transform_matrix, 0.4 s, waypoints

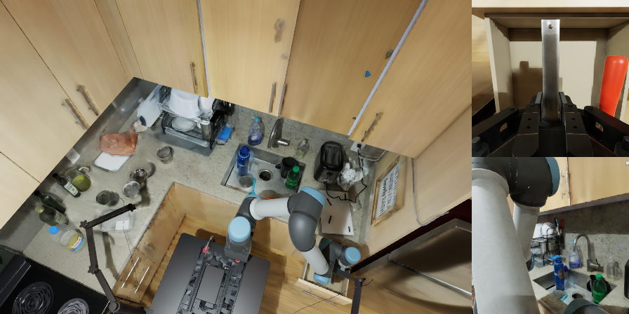R 32 -573 190, 0 0 -100, 9 100 0, 19. Camera -444 -110 1876, 52 15 -84, 28 -96 0
matrix: -0.996 0.087 -0.004 0.032 0.087 0.996 -0.003 -0.573 0.004 -0.003 -1.000 0.190; gripper: 0.019

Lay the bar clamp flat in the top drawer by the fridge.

matrix: -0.996 0.090 -0.002 0.032 0.090 0.996 0.000 -0.572 0.002 0.000 -1.000 0.078; gripper: 0.000
